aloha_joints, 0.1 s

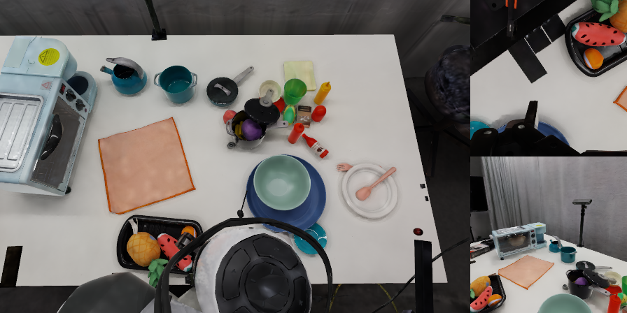R joints -14 -36 -11 -141 3 101 10, 319 -123 341, -1 18 -98, 56 82 15, 89. Camera 345 -165 882, 32 0 -95, 0 -100 0
[-0.249, -0.634, -0.192, -2.458, 0.047, 1.759, 0.180, 1.00]

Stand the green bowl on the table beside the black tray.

[-0.307, -0.582, -0.200, -2.509, 0.092, 1.940, 0.331, 1.00]
